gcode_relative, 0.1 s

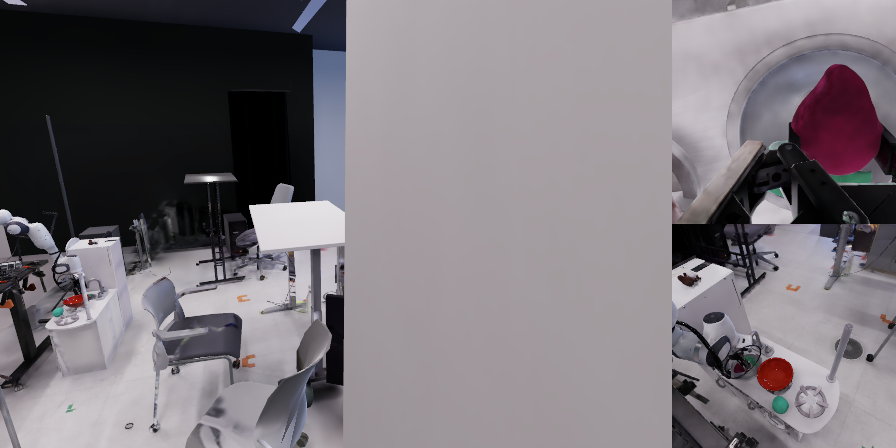R 564 197 23, 4 0 -100, 9 100 0, 53. Camera 1980 -2633 1281, 22 94 -26, 97 -23 0

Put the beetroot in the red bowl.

G91 G1 X-10.2 Y-8.9 Z17.8 A0.7 B1.6 C3.5 S13.0
